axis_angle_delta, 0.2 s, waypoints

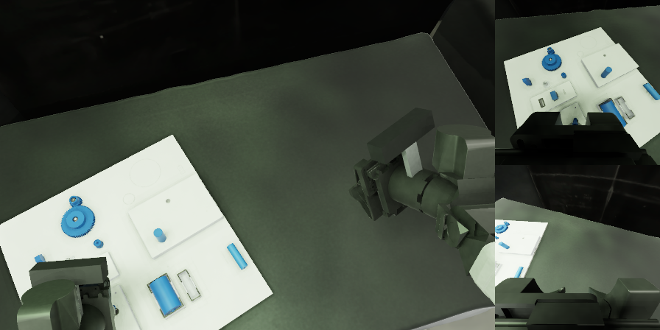R 331 -268 134, 72 27 -64, 35 -94 0, 48. L 269 195 52, 59 -12 -79, -21 -98 0, 10. Camera 140 -7 754, 41 -12 -90, -29 -96 0

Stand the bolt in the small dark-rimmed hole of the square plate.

right position: 0.0 0.0 0.0; rotation: 0.00 0.55 0.84 0.1; gripper: 4.7
left position: -0.4 0.0 -1.0; rotation: 0.12 0.99 0.00 2.5; gripper: 0.0
